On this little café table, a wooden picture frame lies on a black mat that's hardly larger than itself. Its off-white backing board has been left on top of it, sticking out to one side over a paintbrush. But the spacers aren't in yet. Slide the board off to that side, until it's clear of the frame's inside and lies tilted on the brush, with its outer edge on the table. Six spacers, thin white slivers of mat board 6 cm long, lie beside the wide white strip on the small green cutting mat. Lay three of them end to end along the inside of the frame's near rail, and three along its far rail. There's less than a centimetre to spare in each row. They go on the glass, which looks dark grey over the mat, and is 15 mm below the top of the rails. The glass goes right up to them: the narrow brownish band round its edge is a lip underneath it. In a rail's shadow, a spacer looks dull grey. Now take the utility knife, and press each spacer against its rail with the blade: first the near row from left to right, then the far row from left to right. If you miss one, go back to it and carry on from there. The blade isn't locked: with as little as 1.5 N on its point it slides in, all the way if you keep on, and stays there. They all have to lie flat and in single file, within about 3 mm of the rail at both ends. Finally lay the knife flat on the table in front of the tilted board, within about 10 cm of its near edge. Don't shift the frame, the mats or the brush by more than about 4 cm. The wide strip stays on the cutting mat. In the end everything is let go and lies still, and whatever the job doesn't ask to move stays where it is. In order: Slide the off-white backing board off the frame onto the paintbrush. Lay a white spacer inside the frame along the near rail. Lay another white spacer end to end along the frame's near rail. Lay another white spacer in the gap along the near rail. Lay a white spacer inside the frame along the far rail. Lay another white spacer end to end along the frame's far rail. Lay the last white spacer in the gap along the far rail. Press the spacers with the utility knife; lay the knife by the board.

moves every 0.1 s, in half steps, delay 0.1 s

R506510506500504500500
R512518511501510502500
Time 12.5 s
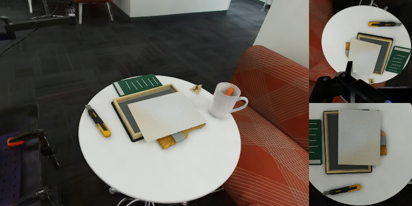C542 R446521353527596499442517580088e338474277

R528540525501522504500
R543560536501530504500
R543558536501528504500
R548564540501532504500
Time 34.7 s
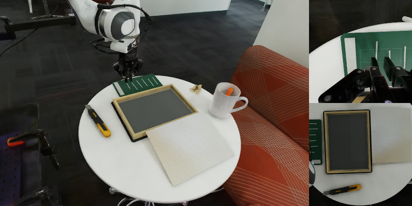C542 R481630426500600501590499543017e433491348

R498500497
R498506497
R498514497
R499518498
R500522500
R504524502
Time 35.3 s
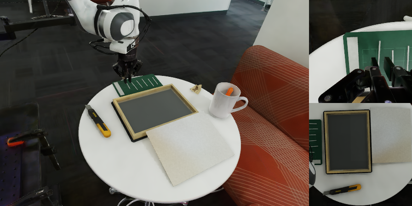C542 R480631425500600500590500543017e433491348

R506526506
R507526507
R508526509
R507526510
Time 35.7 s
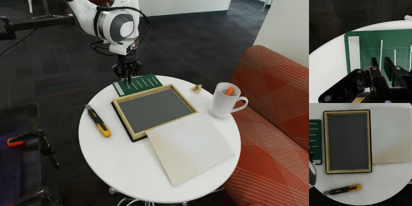C542 R479632425500600500590500543017e433491348

R507524510
R507524510
R507524510
R508522512
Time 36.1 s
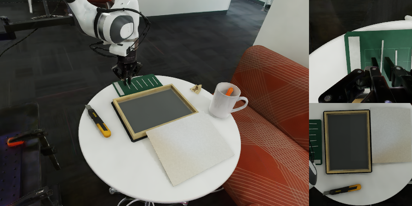C542 R479633425500600500590500543017e433491348

R508522512
R508524512
R509524511
R509524511
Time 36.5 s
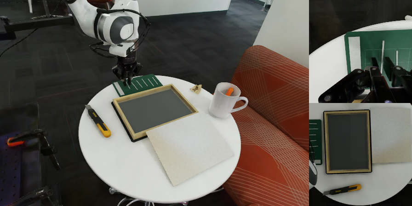C542 R479633425500600500590500543017e433492349

R508524512
R509522513
R509520513
R509518513
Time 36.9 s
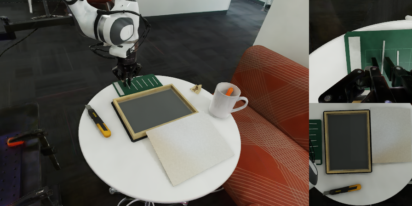C542 R479634424500600500590500543017e433492349

R509518513
R509518513
R508514512
R505508508
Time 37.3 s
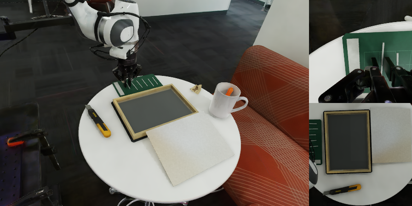C542 R480636426500600501590499543017e434493350

R502508503
R500508500
R500508500
R499508498
R499506498
R499504498
R499504498498500501483
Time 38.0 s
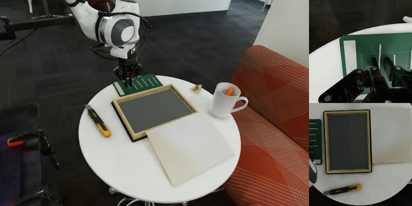C542 R480636426501600501590499543017e434494350

R499504498498500501483
R498504497498500501486
R499504496498500501495
R499504496
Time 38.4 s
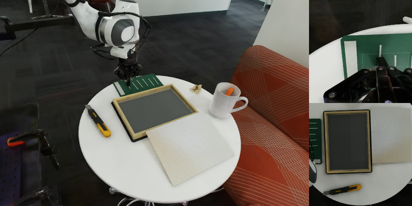C542 R480636427501600501590499543001e434494350

R499504496
R499504496
R499504496
R499504496
R499504496
R499504496
R499492496
R499480496
R498460494496498505499
R497440495493498512499
R497422471488496522499
R496408450484496534499
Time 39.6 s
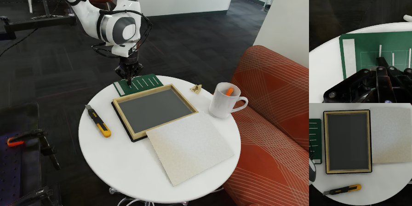C542 R481634426500600498590501543001e434494350

R495420424486494538499
R497440408489492538499
R494460403491492537499
R488470402491492537499
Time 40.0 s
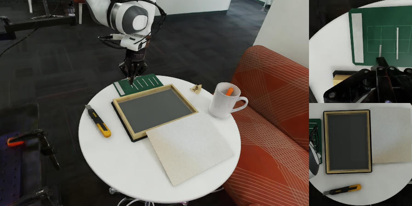C542 R484627415486598489589518542001e436492345

R486472406491492537499
R486470416493494536499
R484472446498494530499
R481482457500494526499
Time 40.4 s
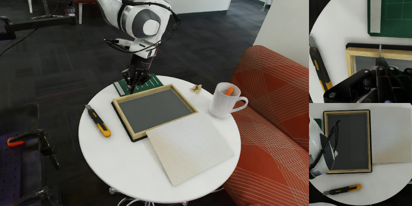C542 R485626400473594481585533541001e440492341

R479490464501494523499
R477494465501494523499
R479494468501496523499
R482492473502496521499
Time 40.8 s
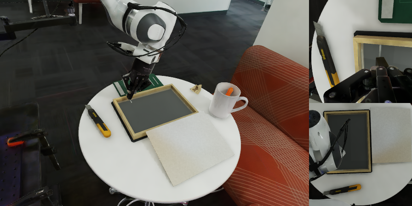C542 R484627393466591477582540541001e442493339

R487486484504498517499
R484488494506498513499
R482488498508498512499
R478492500508496512499
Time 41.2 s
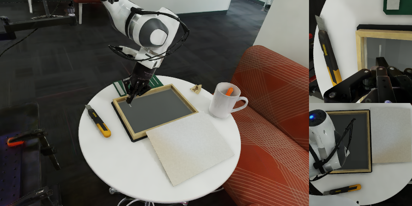C542 R484629390463590476580544540001e443494339

R477494498508496512499
R476498497507498510499
R480494499508498509499
R483488499508498509499
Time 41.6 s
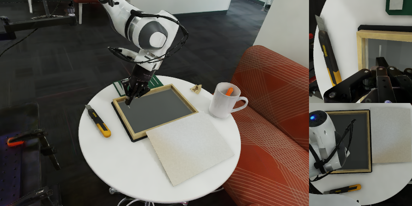C542 R483631389462589475580545540001e443495339

R484484501508498509499
R485482503509498506499
R485482503509498506499
R485482503509498506499
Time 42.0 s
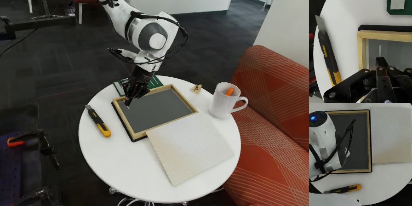C542 R483631389462589475579546540001e444496339

R488482500507498507499
R491482497505498504499
R492484496
R491486497
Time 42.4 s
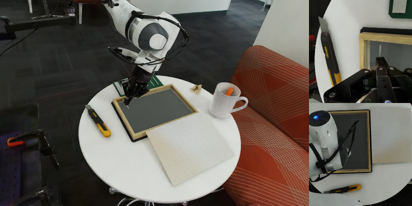C542 R482630389459589478578546542001e443495339

R493492500
R494496502
hold
hold
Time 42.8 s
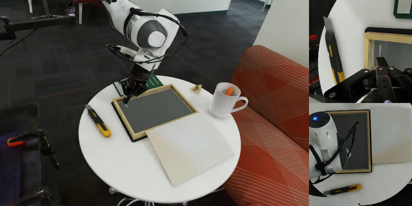C542 R481628389459589478577546543001e443493338

R503504501
R504504502
R504504502
R504504502
R502504503
R502504503
R502504503
R502504503
R504504502
R504504502
R504504502
R499508503
R497514502
R494518502
R492518503
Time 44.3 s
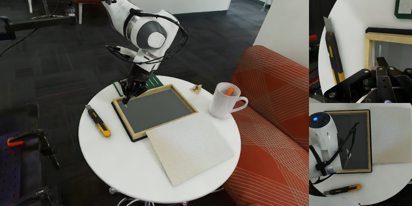C542 R480630389459588478577547543001e443494338

R491516501
R493514500
R493512500
R493510500
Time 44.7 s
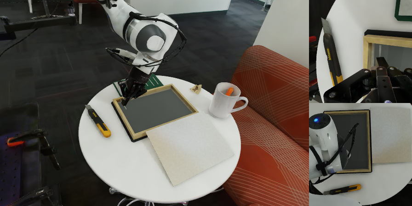C542 R480632389459588478577547543001e444495338

R494508499
R493506497
R493506497
R493506497
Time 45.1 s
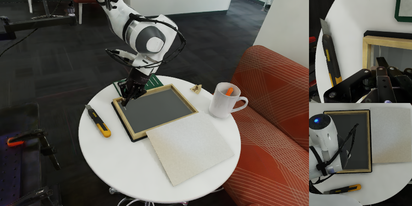C542 R479632389459588478577547543001e444495338

R493506497
R492506496
R492504496
R493504497
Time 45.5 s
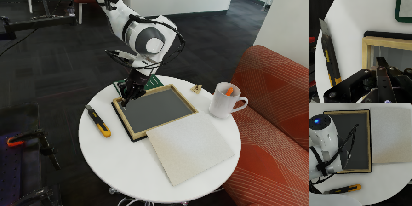C542 R479633389459588478577547543001e444495339

R495502496
R495502496
R495502496
R495502496
R495502496
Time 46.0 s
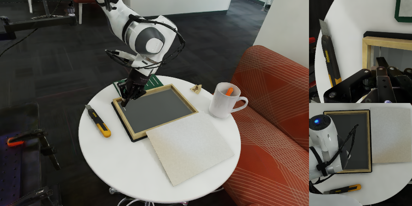C542 R479633389459588478578547542001e444495338

R495502496
R495502496499498498514
R495502496
R496502498
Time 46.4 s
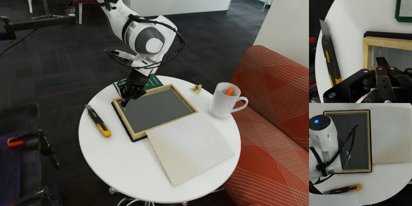C542 R479633389459588478578547542007e444495338

R502508499501500497492
R502510499499500498489
R502508499500500500492
R503504498
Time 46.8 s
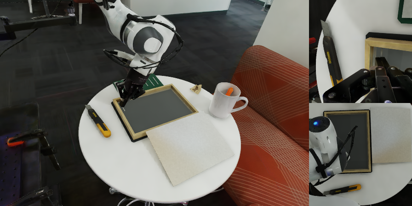C542 R478633389459589478578546543004e443494338

R503504498
R503504498
R503504498
R503504498
R503504498
R503504498
R508492502
R514482503
R518464505502498496496
R519448507504498492514
R524436530510498482515
R524430551513496472515
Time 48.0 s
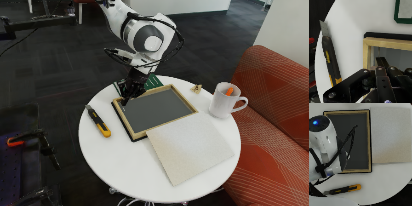C542 R481630391462591481579543544012e442493338

R520442571515496468506
R514456579515496468500
R514470579512494471500
R517480577512496471500
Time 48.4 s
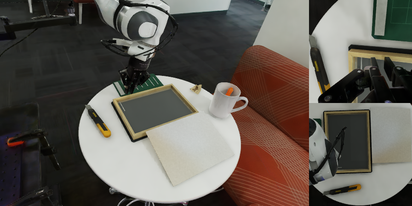C542 R483625405477597489584525548018e438489340

R523484578512496471500
R527486573510496472500
R525488548507498478500
R524496540505498482500
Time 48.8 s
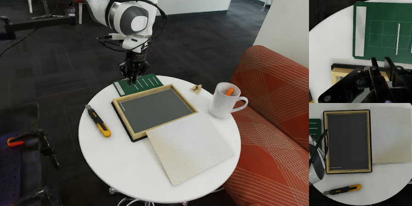C542 R485624416489599496585512551018e435488343

R525504534506498484500
R525508531505498485500
R521512529503498486500
R519510526502500489500
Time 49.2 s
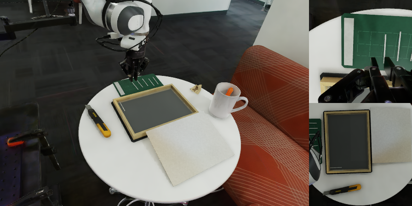C542 R486625423497600500586503552018e434489346

R519512518501500490500
R519512511498500494500
R520514506
R520516506
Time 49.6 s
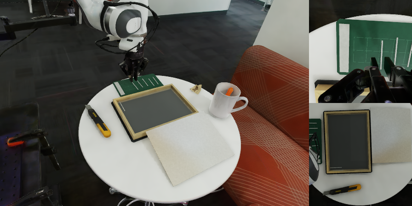C542 R486627425499600501586500552018e433490347

R522516507
R522512507
R519506507
R519500507
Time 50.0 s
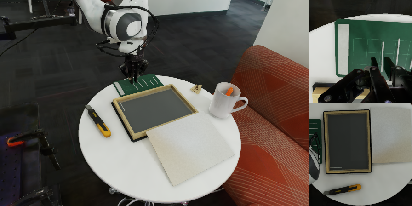C542 R486630425499600501586500552018e434492348

R520496506
R520496506
R519496504
R514498503
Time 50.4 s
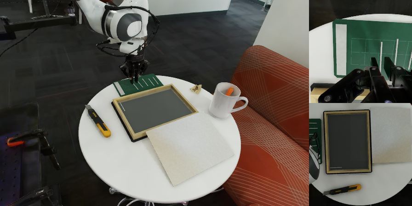C542 R488630425500600501586499552018e434493348

R508500502
hold
hold
R498498497
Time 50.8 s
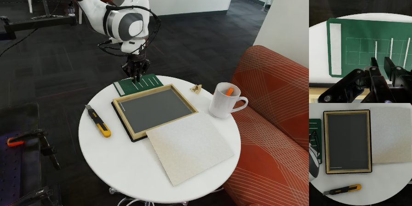C542 R489630426501600501586499552018e434493349

R497498495
R498498497
R498498497
hold
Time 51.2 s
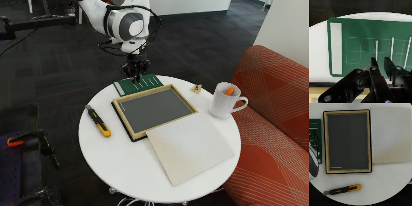C542 R489630426500600500586500552018e434494349

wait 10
R499506498
R499512498
R499518498
R497524499
R497524499
R498526501
R499526503
R501524504
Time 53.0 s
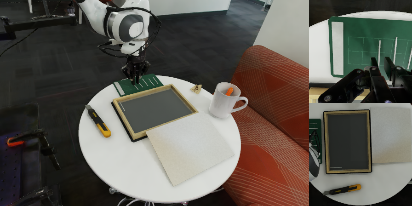C542 R488632425500600499586501552018e435494349

R502524506
R503522508
R505520508
R505520508
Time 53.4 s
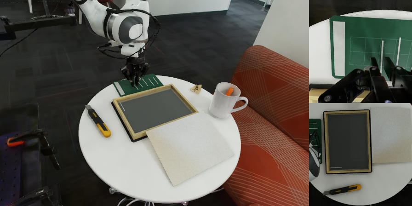C542 R488633424499600499586501552018e435495350

R507520510
R505520511
R506520513
R506518513505500497500
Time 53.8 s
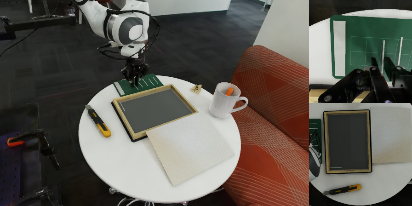C542 R488634424499600498586502552018e435495350

R509516513505500497500
R509516513505500497500
R509516513505500497500
R507514510
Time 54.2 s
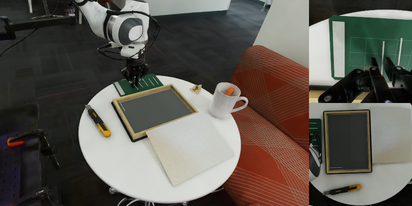C542 R488635424500600499586501552018e435496350

R505510508
R503504505
R503504505
R502504503
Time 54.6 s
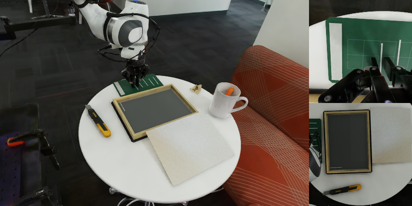C542 R488635425500600500586500552018e435496350

R501504502
R500504500
R500504500
R500504500
R500504500500500500482
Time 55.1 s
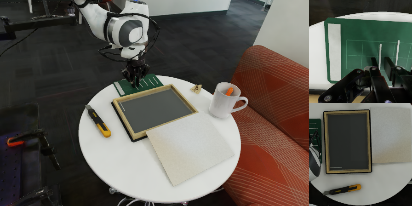C542 R489635425500600501586499552018e435496350

R500504500500500500482
R499504498500500500485
R498500497500500500495
hold
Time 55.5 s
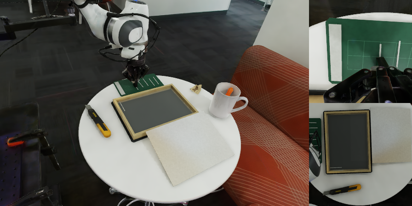C542 R489636426501600501586499552001e435496350

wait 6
R498488497
R498476497
R498454497498500504499
R498432497496500508499
R502418470491500515499
R501410444488502522499
R500418438489500524499
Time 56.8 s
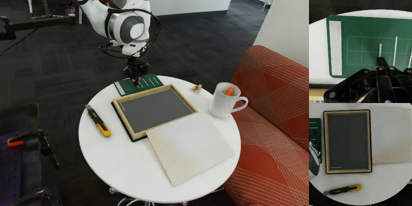C542 R490631423498600497586503550001e435494349

R498436425492498524499
R494454418493498526499
R490466408493498526499
R482470433495496522499
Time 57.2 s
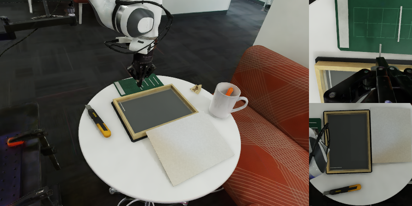C542 R494627413492599492587511548001e436492345

R481468431495496522499
R481464427497496524499
R483462413496496527499
R484460432498496523499
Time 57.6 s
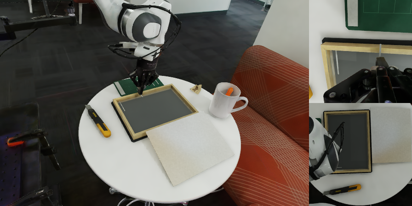C542 R495627402485598487586519547001e439491342

R486462428498498523499
R486462423497498524499
R485462412495498525499
R483462434499496520499
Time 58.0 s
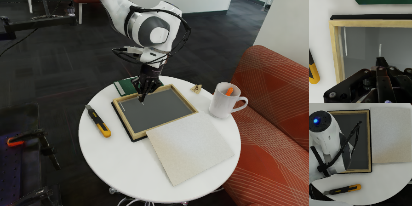C542 R497627390477596484585528545001e441491338

R485462433500496522499
R484462429498496523499
R487462418498498526499
R487462437500498522499
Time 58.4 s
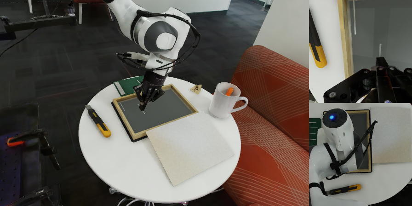C542 R498627378471594480583535543001e443491335

R485468448502498521499
R481472457503498519499
R478476462503498519499
R478480467504498517499
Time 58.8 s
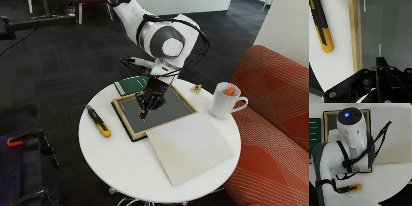C542 R499627368466591477581541541001e444491332

R479482471504498517499
R479482483505496516499
R478486493507496514499
R477490498508496512499
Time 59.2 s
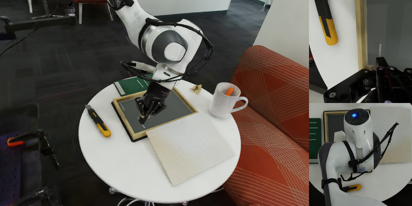C542 R499628363463590476580544540001e445491331

R474492500508498512499
R474494500507498510499
R477496501508498509499
R481494503508498509499
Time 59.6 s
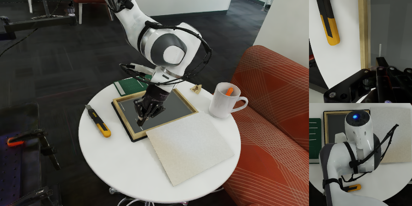C542 R497629362462589475580545540001e445491331

R486490507510498508499
R488488508509498506499
R489486509509498506499
R489484509509498506499
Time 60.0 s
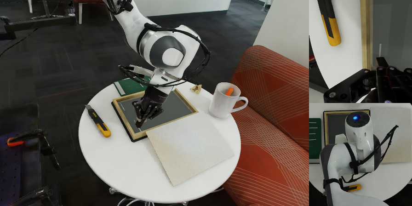C542 R496630362461589475579546540001e445492331

R492484510509498506499
R491484508509498506499
R493484507508498504499
R495484503
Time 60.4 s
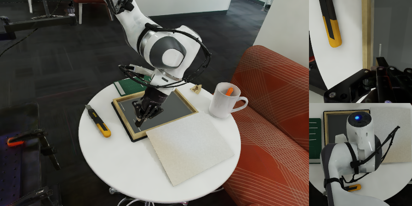C542 R495630362460589477578546542001e445491331

R494486502
R493490500
R492494498
R493498497
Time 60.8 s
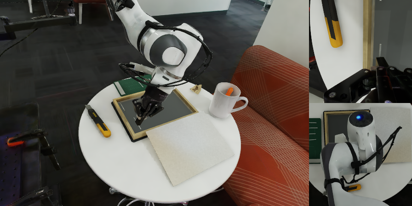C542 R495629363460589479578546543001e445490330

R496500498
hold
hold
hold
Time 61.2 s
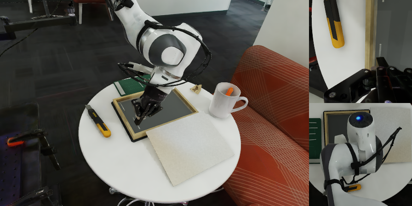C542 R494628363459589478577546543001e445490330

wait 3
R501506497
R498510494
R497514492
R496518491
R499520491
R501520494
R504520495
